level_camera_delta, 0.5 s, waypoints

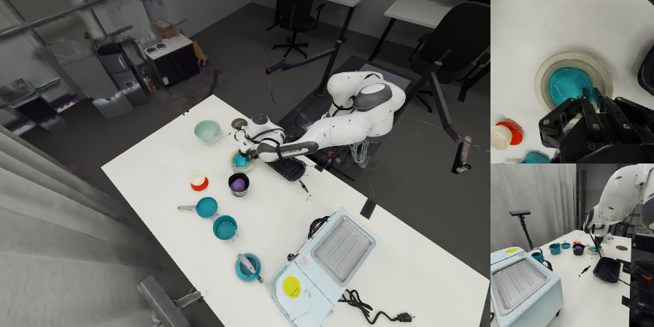R 11 943 612, -14 99 3, 98 14 -14, 17. Camera 990, -1 85 53, 100 1 0

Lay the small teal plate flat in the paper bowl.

R500500499500500500515
